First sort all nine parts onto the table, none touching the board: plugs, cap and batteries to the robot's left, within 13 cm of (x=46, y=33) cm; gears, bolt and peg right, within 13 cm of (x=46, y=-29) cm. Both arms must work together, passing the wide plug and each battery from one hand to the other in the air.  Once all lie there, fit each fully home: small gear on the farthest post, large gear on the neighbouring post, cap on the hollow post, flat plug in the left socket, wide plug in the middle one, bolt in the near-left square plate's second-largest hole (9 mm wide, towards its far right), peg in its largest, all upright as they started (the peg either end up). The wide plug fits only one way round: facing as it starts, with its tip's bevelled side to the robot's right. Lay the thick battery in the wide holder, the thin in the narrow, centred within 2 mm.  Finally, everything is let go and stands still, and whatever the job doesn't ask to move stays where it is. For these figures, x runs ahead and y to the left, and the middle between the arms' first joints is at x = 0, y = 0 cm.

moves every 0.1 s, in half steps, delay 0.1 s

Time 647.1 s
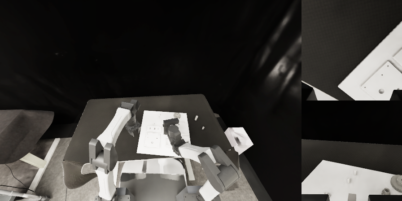C546 R520691373479523595598501521010 L470682348493599510581500559032

R447508450493488495491
R452510453493490495491
R452510453493490495491
R438512448495488495491
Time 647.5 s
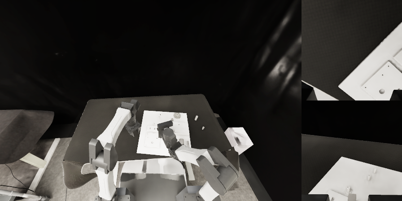C546 R508691367469523592595501531010 L470682348492599510581500559032

R452512455495490495491
R452514457495490495491
R451518460495490495491
R437520454495488495491
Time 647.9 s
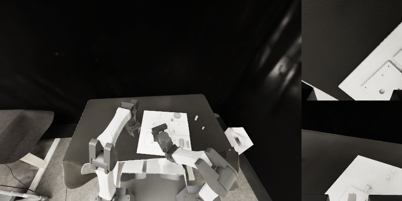C546 R498691360461523589592500540010 L470682348492599510581500559032

R427526452495486495491
R426528456495486495491
R434520469498490498491
R439506476500492502491
